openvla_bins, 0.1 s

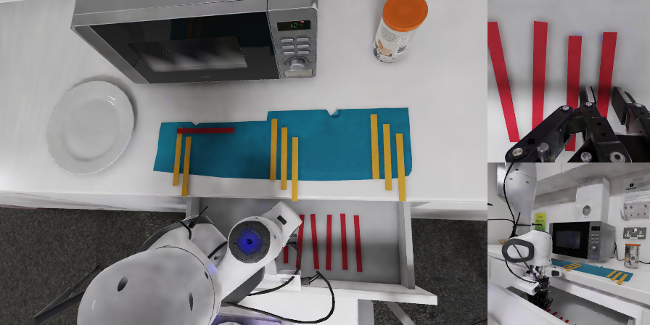R 79 202 871, 21 21 95, -98 3 21, 26. Camera 714, -20 -21 -96

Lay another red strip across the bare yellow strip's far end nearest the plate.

128 128 128 129 127 127 0
